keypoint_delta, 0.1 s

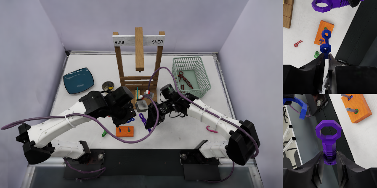R 40 780 289, -80 56 -21, 32 71 63, 21. L -69 730 288, 43 89 16, 36 -1 -93, 6. Camera 956, 1 86 51, 100 -1 0

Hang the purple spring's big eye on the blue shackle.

R492492496499492499478461477 L500500500498500505502500494
